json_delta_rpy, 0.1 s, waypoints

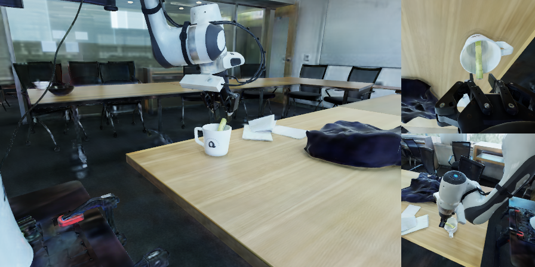R 651 218 116, 33 7 -94, -22 98 0, 43. Camera 68 -384 313, 60 74 -29, 78 -63 1

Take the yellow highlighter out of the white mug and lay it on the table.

{"arm": {"position": {"x": 5.1, "y": 0.6, "z": -8.6}, "rotation": {"roll": -0.4, "pitch": 0.7, "yaw": 0.6}}}
